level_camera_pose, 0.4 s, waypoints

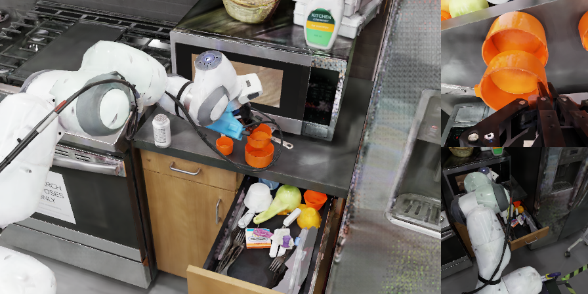R 88 878 1123, 34 88 34, -80 8 60, 5. Camera 981, 0 65 76, 100 0 0
R522720531534588534420508560005

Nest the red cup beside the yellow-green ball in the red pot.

R523721531534588533421508561000
